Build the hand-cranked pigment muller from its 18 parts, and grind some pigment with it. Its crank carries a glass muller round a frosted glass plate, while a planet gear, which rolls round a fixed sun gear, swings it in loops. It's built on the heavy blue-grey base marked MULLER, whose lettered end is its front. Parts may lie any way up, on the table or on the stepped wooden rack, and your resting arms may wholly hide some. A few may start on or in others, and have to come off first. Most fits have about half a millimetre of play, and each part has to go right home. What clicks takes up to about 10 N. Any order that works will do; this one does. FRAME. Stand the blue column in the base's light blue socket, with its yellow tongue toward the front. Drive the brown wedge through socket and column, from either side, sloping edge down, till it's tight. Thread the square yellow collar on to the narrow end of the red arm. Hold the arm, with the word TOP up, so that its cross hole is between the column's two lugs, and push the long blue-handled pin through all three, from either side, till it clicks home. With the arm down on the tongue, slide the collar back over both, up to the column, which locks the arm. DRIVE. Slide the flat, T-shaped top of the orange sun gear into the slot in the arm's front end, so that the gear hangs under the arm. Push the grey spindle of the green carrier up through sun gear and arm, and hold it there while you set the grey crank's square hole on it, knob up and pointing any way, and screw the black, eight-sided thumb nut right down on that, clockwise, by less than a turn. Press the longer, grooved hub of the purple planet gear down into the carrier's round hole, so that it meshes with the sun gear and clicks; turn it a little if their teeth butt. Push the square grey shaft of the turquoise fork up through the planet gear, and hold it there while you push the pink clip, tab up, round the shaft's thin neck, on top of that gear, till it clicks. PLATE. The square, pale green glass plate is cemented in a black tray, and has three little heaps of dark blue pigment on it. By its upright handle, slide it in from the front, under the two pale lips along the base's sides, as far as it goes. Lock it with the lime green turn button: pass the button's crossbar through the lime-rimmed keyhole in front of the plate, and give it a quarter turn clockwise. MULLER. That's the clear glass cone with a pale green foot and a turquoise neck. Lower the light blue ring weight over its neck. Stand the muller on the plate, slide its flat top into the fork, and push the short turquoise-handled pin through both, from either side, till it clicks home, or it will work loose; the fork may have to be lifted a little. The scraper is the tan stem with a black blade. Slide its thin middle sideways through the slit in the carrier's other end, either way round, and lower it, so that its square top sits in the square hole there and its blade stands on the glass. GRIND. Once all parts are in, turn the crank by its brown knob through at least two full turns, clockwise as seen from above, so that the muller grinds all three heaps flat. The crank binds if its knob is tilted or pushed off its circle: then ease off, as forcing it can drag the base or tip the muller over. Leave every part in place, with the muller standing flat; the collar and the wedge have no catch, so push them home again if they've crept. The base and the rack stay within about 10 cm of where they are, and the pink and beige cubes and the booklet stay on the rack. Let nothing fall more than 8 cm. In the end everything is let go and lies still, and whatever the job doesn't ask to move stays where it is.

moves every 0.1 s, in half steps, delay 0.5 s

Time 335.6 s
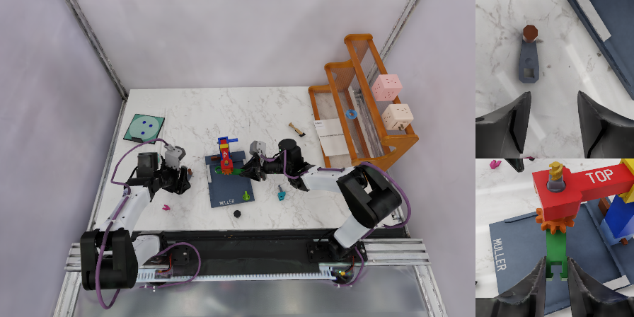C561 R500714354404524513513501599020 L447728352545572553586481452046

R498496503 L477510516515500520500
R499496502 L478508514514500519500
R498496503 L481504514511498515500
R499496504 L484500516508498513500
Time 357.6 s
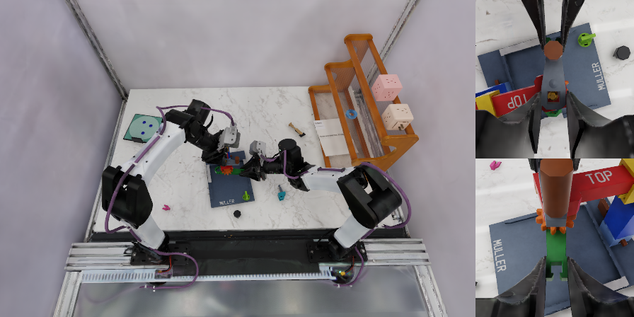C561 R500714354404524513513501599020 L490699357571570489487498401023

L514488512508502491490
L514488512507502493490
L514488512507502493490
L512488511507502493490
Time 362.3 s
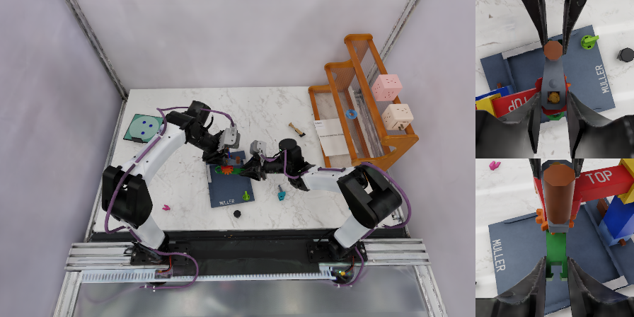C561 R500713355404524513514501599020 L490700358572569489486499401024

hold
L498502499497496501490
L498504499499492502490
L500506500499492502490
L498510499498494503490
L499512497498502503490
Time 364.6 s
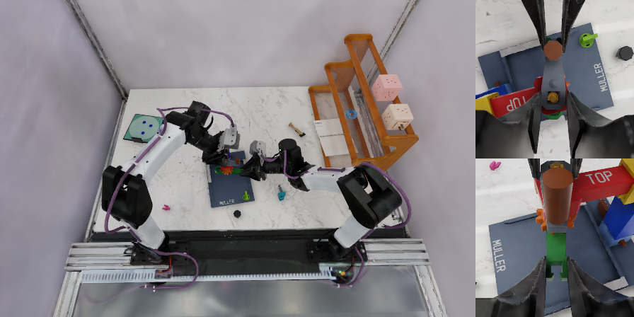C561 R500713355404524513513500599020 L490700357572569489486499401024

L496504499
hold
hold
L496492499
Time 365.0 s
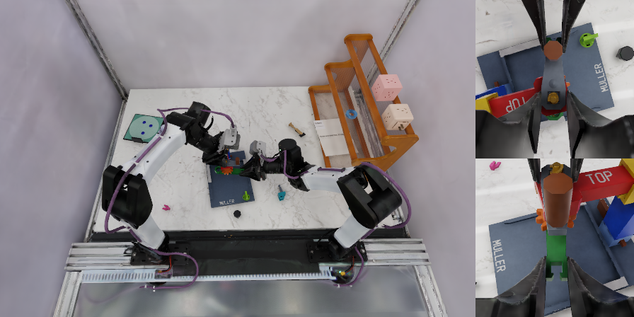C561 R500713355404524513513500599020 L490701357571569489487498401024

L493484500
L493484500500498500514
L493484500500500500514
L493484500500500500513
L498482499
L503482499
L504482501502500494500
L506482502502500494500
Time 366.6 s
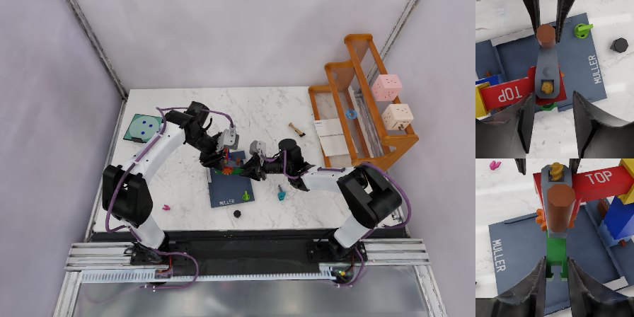C561 R500713355404524513513500599020 L487701356568572488488494401036

L508492503
L504494501
hold
hold
hold
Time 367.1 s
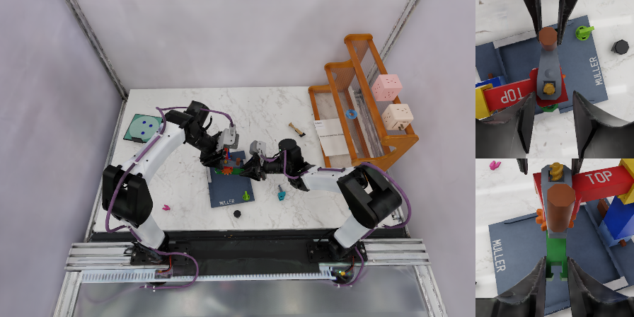C561 R500713355404524513513500599020 L488700357570571488488495401036

hold
L487486501
L476476503
L466456500499492502512
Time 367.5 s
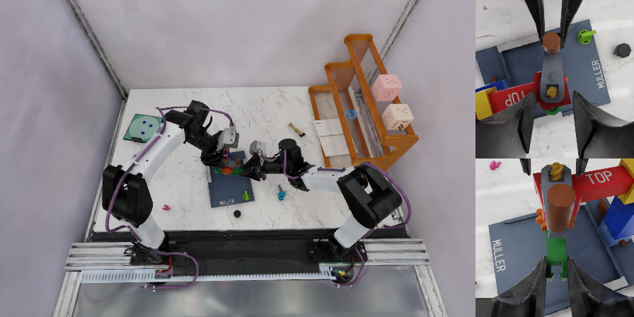C561 R500713355404524513513500599020 L489700357571570489488496401036

L456444496496484502512
L459444481495470504508
L467446470492460504500
L479476442492452504500
L485512426491448506500
L490540430489452509500
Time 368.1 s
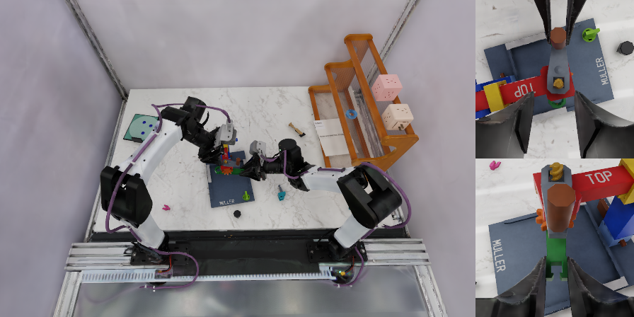C561 R500713355404524513513500599020 L486695360572569492490499401048

L502542438494452508500
L504544449497450508500
L501550450498448506500
L501548450499444504500
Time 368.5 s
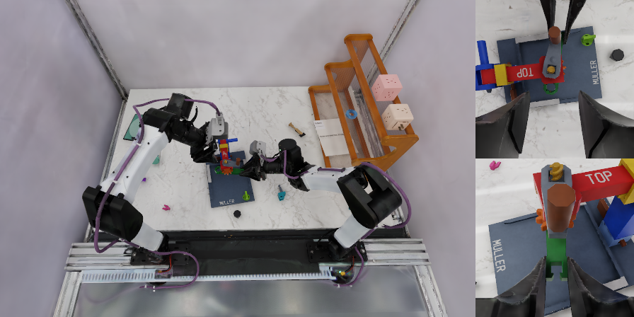C561 R500713355404524513513500599020 L482685352574567506507501400048

L504548456502440504500
L503548468501442506500
L506558477499436504500
L507568486499430504500
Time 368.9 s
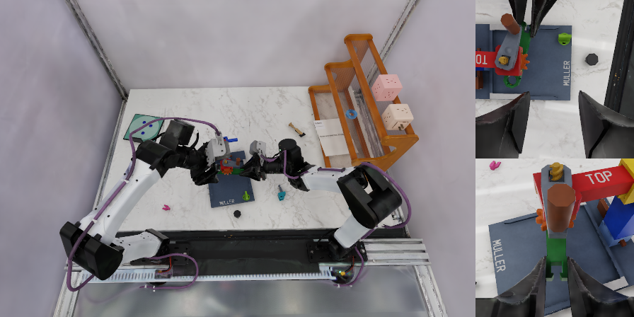C561 R500713355404524513513500599020 L483689337572568515521499402048

L507566497501436506500
L508570506502434504500
L514572519504430501500
L511570522504436501500
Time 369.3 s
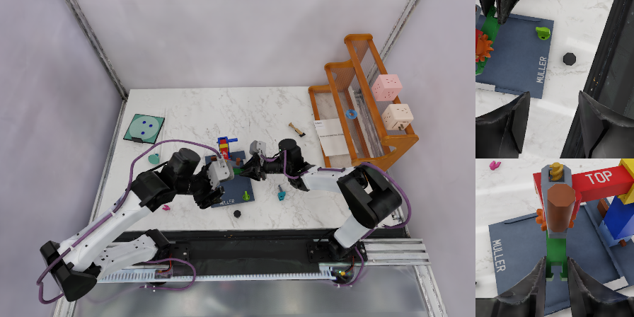C561 R500713355404524513513500599020 L485694324569567526536500407048

L516578519504438501500
L518576527506438499500
L518574523507442497500
L512552525509452497500
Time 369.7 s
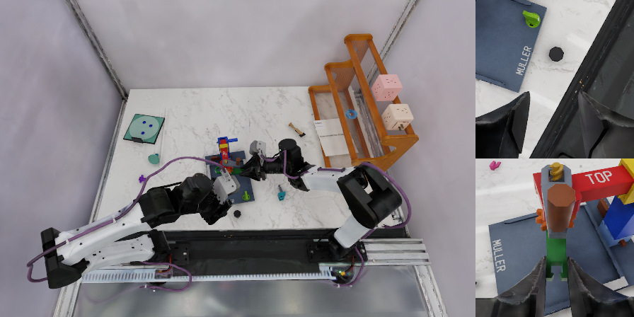C561 R500713355404524513513500599020 L487703318561570537553499415048

L508540527511458495500
L508532527512462494500
L504540522511464498500
L499544519509468501500
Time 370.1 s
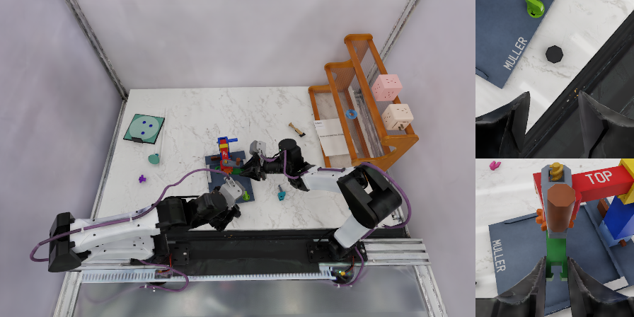C561 R500713355404524513513500599020 L490715316550574546568499427048

L497538518510472502500
L494528520510476502500
L492526519510478502500
L491528520510478502500
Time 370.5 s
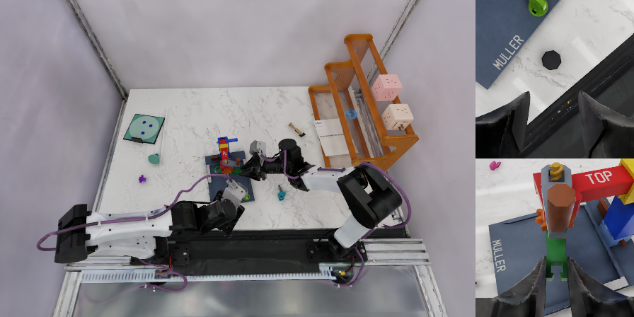C561 R500713355404524513513500599020 L493719316546573551577497436048

L490530518512478504500
L490534518511478505500
L489530516513480506500
L486522520514482505500
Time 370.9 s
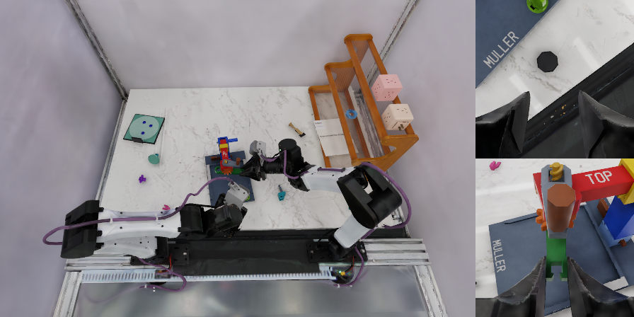C561 R500713355404524513513500599020 L494722316543573553581496441048

L484516520514486505500
L484514520514486505500
L482514519514488505500
L481514521513488506500
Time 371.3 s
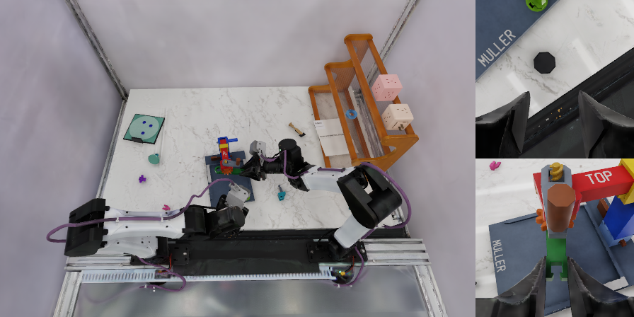C561 R500713355404524513513501599020 L495725316540574554583495445048

L482514519511488505500
L489506516509490504500
L493502514509492501500
L496498509506496502500
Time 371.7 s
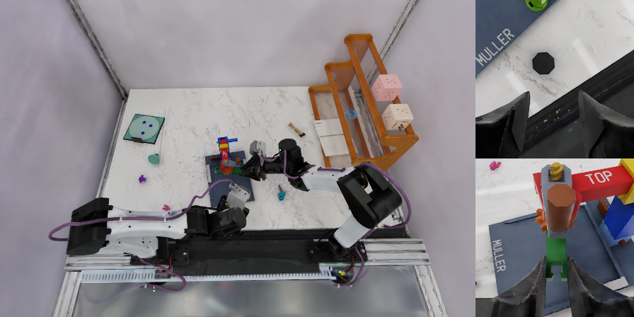C561 R500713355404524513513501599020 L495725316540573556584495446048

L499498504
hold
hold
hold
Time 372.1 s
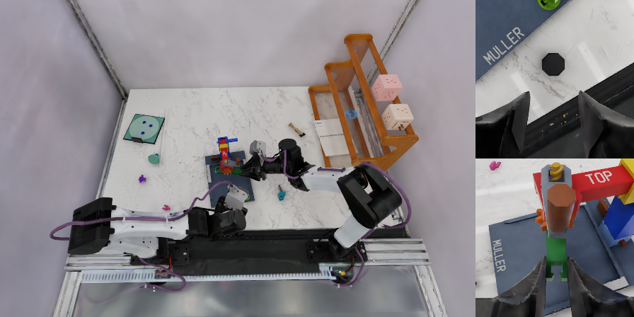C561 R500713355404524513513501599020 L494727318536572560586499450048

hold
hold
L507506505
L510514510
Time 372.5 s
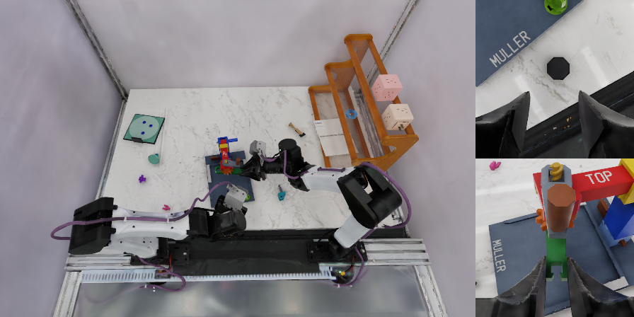C561 R500713355404524513513501599020 L493727318535571562587500451048

L516522516
L517522517
L516522519
L511520515
L508518510
L506518509497506498500
L508518510497506498500
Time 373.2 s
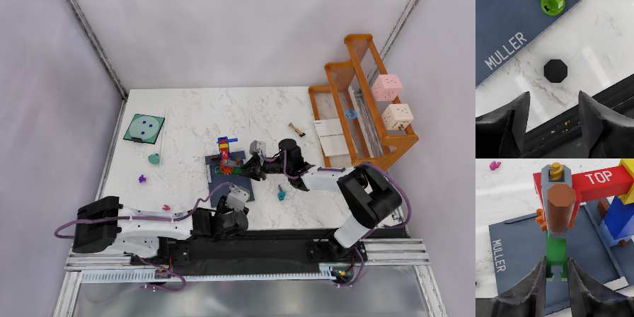C561 R500713355404524513513501599020 L495729319534571562587501451048

L506520512
L506518509
L505514503
L502510501
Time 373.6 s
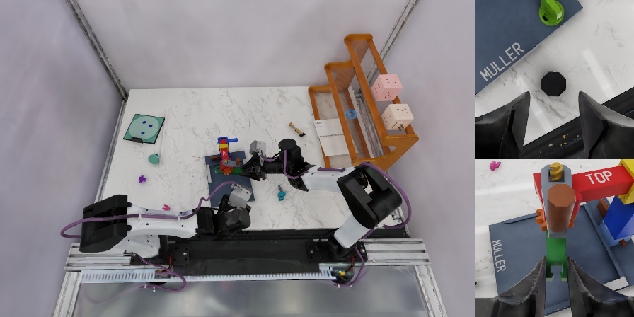C561 R500713355404524513513501599020 L497731321535570563587501451048

L500508500
L497508501
L496510499
L496508499
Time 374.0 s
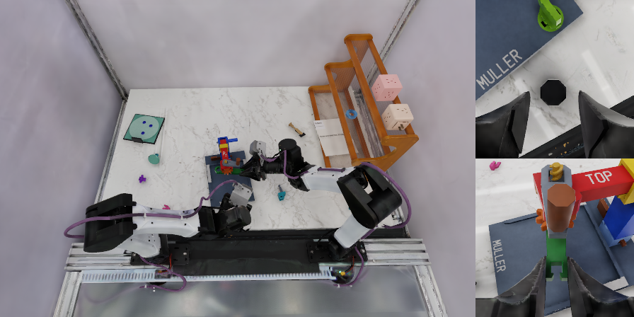C561 R500713355404524513513501599020 L498733323535570562587500451048

L498506499
hold
hold
hold
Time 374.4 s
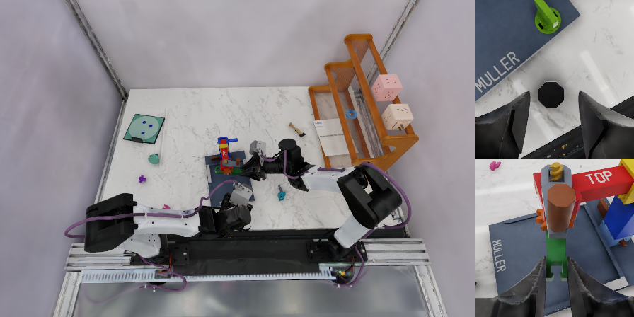C561 R500713355404524513513501599020 L498733323536570562587500450048

L500500500500498500460
L498500499500498500460
L497500501500498500465
L498500499500498500476
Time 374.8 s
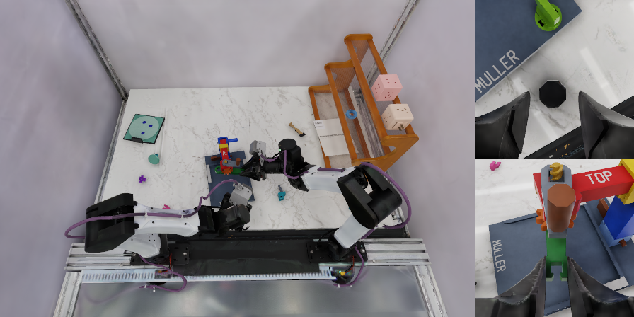C561 R500713355404524513513501599020 L498734323537571560586499449048

L498500499500498500476
L497500501500498500476
hold
hold
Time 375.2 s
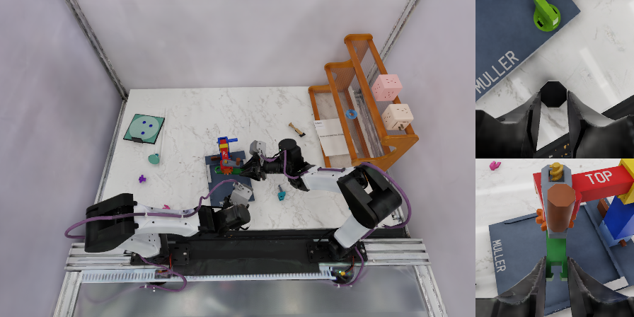C561 R500713355404524513513501599020 L498734323537571560586499449025

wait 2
L497486501
L497474501
L492454504502496501490
L492436509502492501490
L484412523503482495490
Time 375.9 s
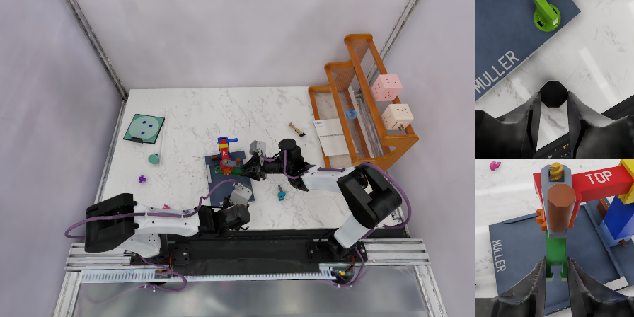C561 R500713355404524513513501599020 L498734323537571560586499449025

L472398537503470492490
L450388548503458492490
L435384552503450495490
L427382552502448497490
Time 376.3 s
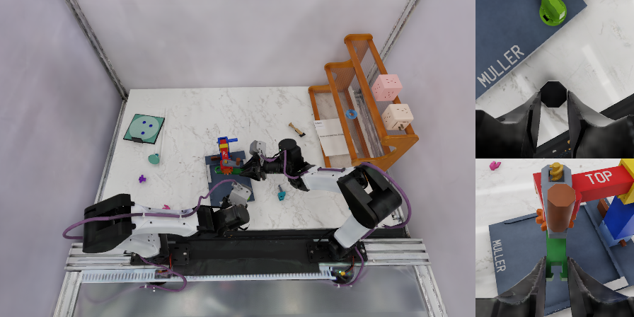C561 R500713355404524513513501599020 L495732322534572560587501450025

L420382552501446498490
L425386555500444500490
L431390557499444502490
L454400563498446503490
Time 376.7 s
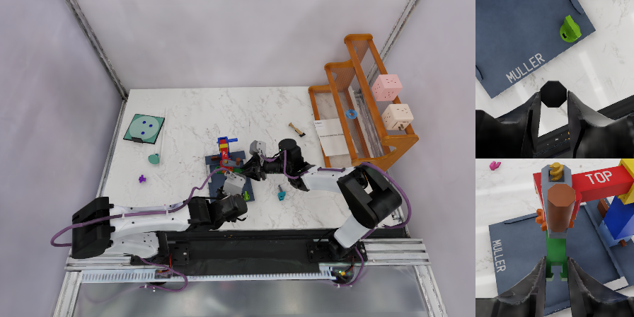C561 R500713355404524513513501599020 L492717328528571565594496465025

L471412570494446508490
L489426572492450509490
L498432574492454509490
L499450568494460508490
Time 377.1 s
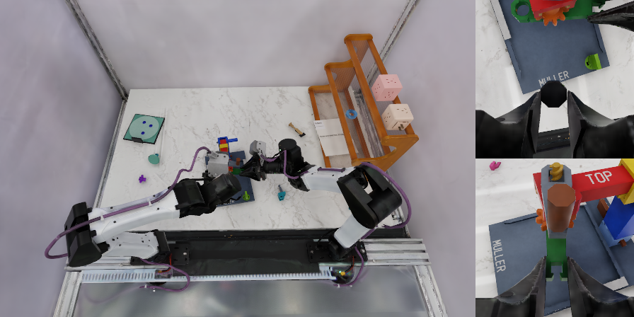C561 R500713355404524513513501599020 L483700337512570571599491492025

L499466558497468508490
L493482539497478508490
L493498524500486507490
L493504517502492504490
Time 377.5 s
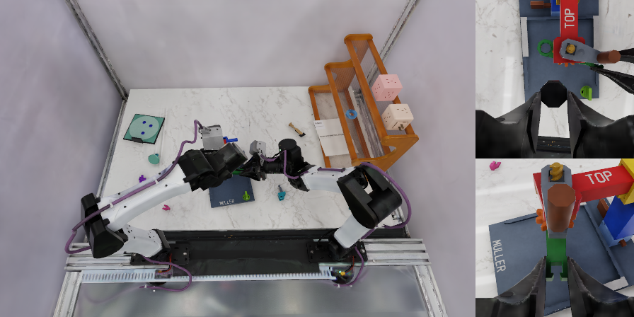C561 R500713355404524513513501599020 L484688349493573568598492518025

L499508516503496502490
L499510519
L500510517
L501514513
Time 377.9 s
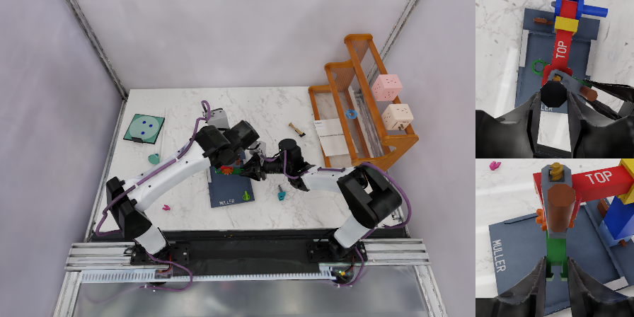C561 R500713355404524513513501599020 L485686357483575564595496530025

L502514508
L502516504
L503516502
L503512502
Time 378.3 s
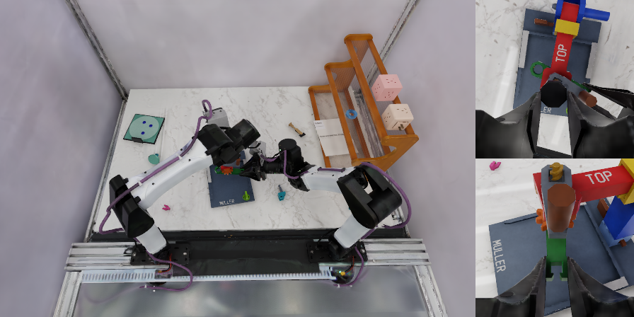C561 R500713355404524513513501599020 L486687358482575564595495532025

L501504506
L501498506
L501496506
L501496506
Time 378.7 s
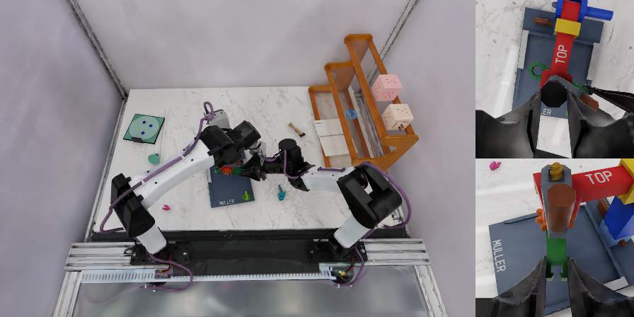C561 R500713355404524513513501599020 L486690358481575563595496532025

L499496504
L499496504
hold
hold
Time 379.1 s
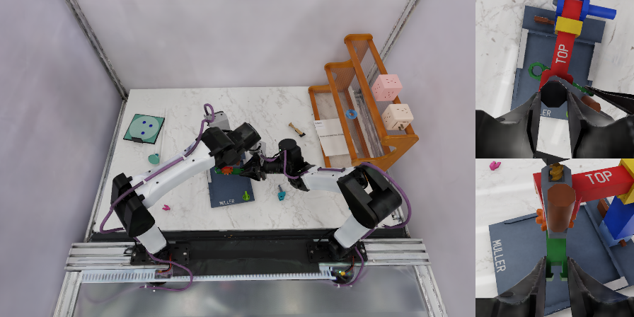C561 R500713355404524513513501599020 L486691358481575563594496533025

hold
hold
hold
hold
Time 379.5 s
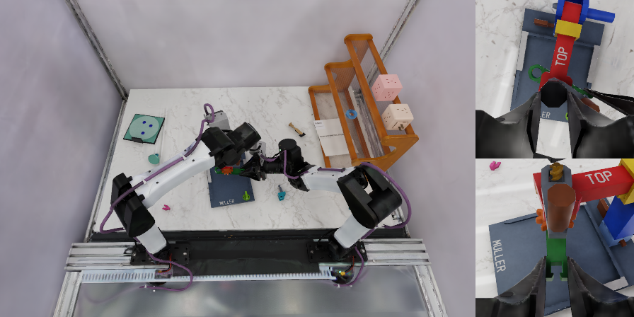C561 R500713355404524513513501599020 L486691359481574564594496533025

hold
L503500499499502502490
L504500498496502502490
L504502498
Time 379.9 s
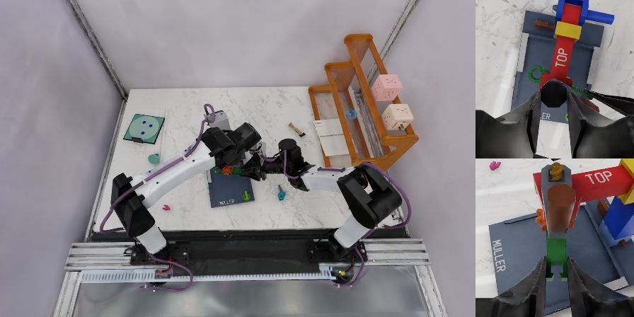C561 R500713355404524513513501599020 L486691359480574565594496533025

L504502498
L502498497
L502496497
L501498498
L501500498
L501502498
hold
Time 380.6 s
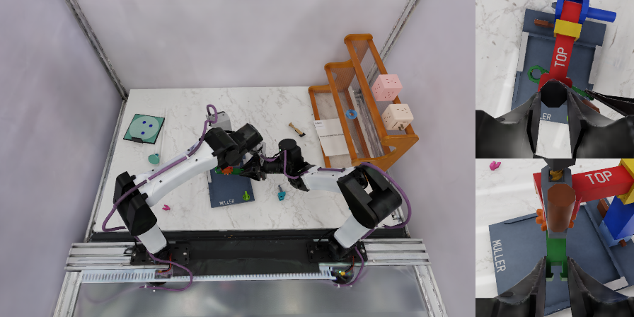C561 R500713355404524513513501599020 L486692359479574564594498533025

L499504497
L499506497
L498508496
L499506497
L499506497
L499506497
L501508496
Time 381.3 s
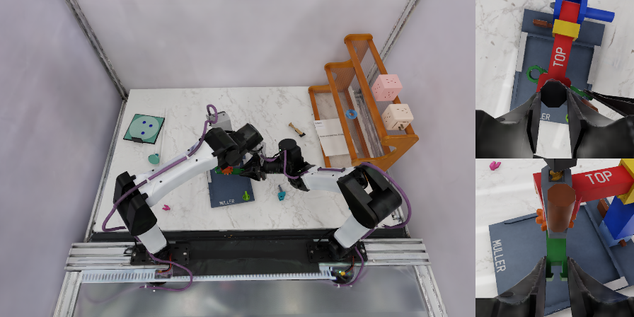C561 R500713355404524513513501599020 L487693359480574564594497533025

L500500500500500500490
hold
hold
hold
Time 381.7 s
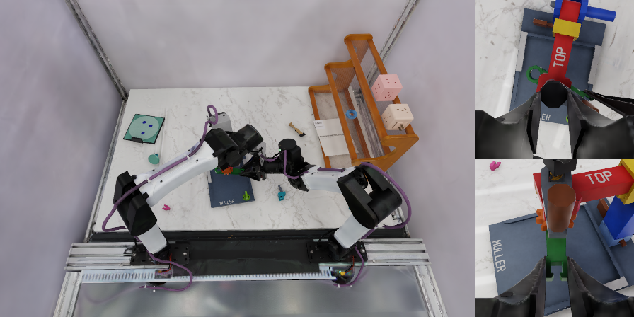C561 R500713355404524513513501599020 L487693359480574564594497533025

L498500496
L497502493497498498490
L497502493
L497504493
L500504493495508497490
L505506493495514494490
L506508492495528494490
L506508492495538494490
L498510492494544498490
L492514490491548503490
L491516489489550505490
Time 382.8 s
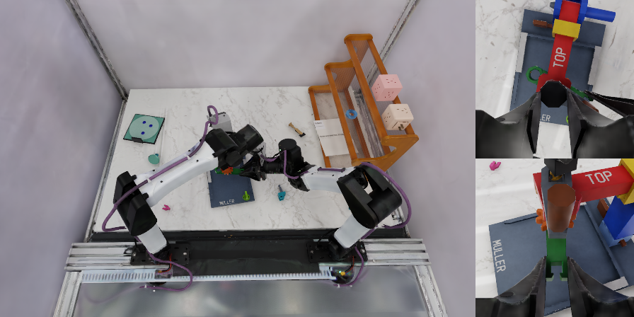C561 R500713355404524513513501599020 L487693359480573565595498531025

L492518487489552505490
L502516487490556500490
L511514488492558497490
L510508490492558497490
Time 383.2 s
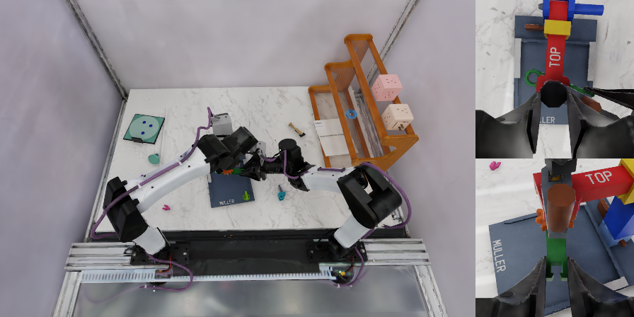C561 R500713355404524513513501599020 L487693359492572569599496515025

L508506488495558497490
L502510490494554501490
L495512489496550502490
L492512490495540504490
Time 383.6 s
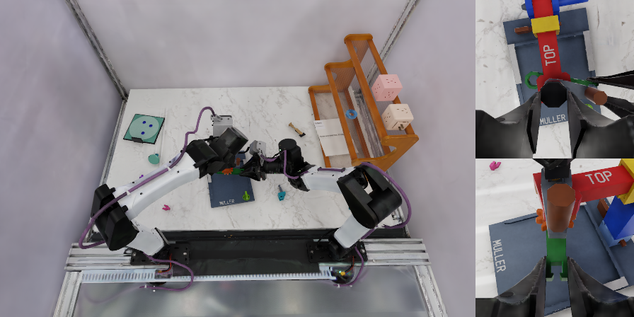C561 R500713355404524513513501599020 L487694359508573568600497492025

L492512490495542504490
L492512490495544504490
L496512488494550501490
L499510487497554498490
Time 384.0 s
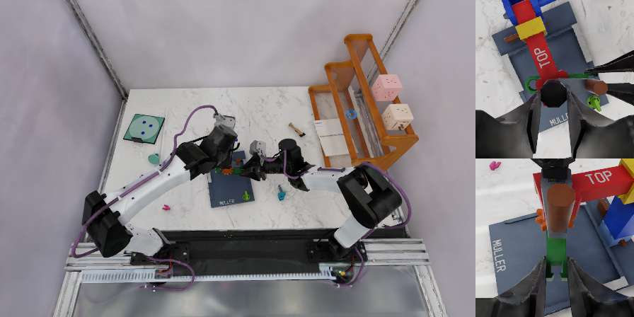C561 R500713355404524513513501599020 L487694359523573565595497470025

L499512487497556498490
L499510487497556498490
L499510487498556499490
L499510487498556499490
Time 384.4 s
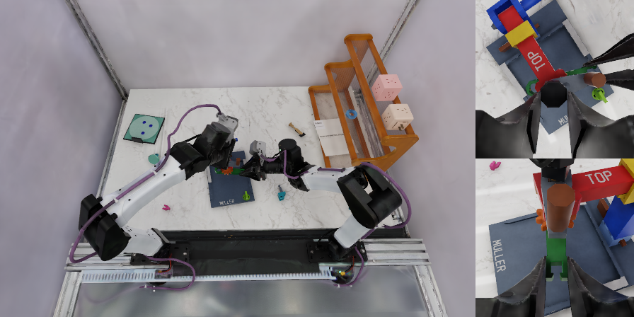C561 R500713355404524513513501599020 L488694359534573560588497453025

L499510487498556499490
L499508487498554499490
L499508487498554499490
L499508487497554501490
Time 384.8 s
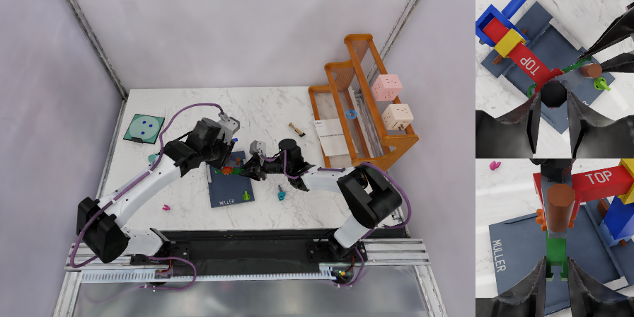C561 R500713355404524513513501599020 L488695359548572550575496434025

L498508489497556501490
L498508489497554501490
L498508489498554499490
L497506491498554499490
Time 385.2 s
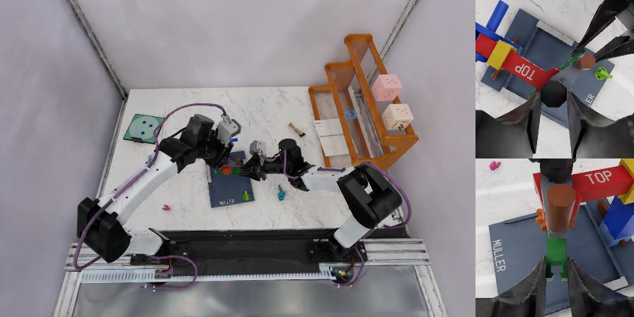C561 R500713355404524513513501599020 L488695359559571539558496419025

L497506491498554499490
L497506491498554499490
L497506491499554497490
L496504492501554496490
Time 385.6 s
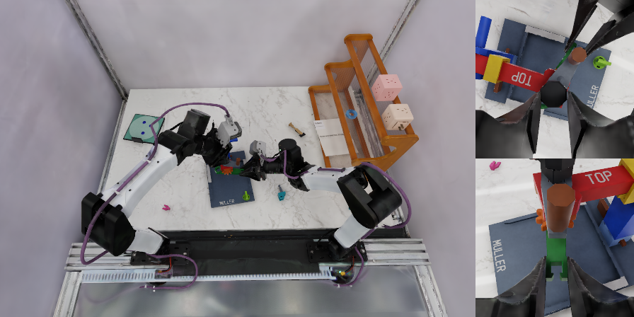C561 R500713355404524513513501599020 L489695358566571525538497407025

L496504492501554496490
L496504492501554496490
L496504492501554496490
L495504494502552494490
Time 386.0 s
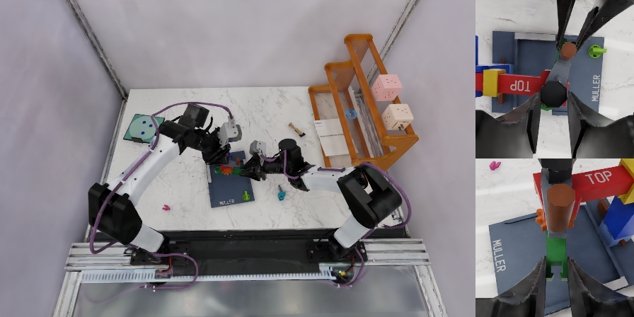C561 R500713355404524513513501599020 L489695358570571509515497401025

L495502494502552494490
L496502495500552493490
L496502495500546493490
L495502497500540493490
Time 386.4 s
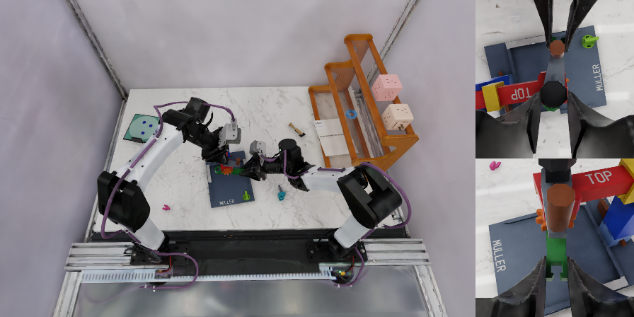C561 R500713355404524513513501599020 L489695358569571492490498400025

L495500497500526490490
L497500498498514492490
L497500498497506493490
L496500499495502494490
